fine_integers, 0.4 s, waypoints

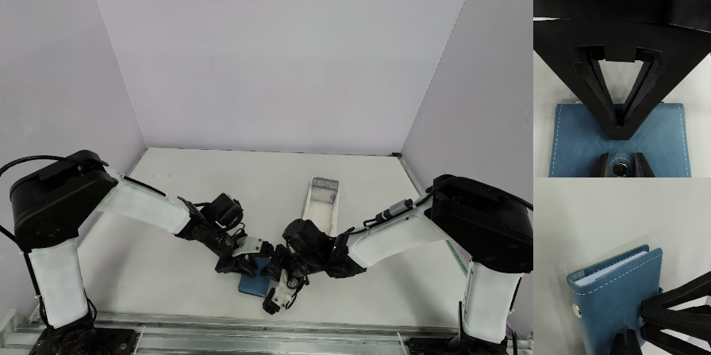R 179 16 28, 18 68 -71, 17 69 70, 0. L 186 54 30, -13 -64 -76, -98 21 0, 19. Camera -183 19 664, 76 0 -65, 2 -100 2
17942,1641,2805,3524,27941,11429,0,18602,5354,3025,15889,-19691,5893,1874

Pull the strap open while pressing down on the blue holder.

17775,1430,2489,3575,28165,11093,0,18555,6007,3806,13866,-17139,7940,664
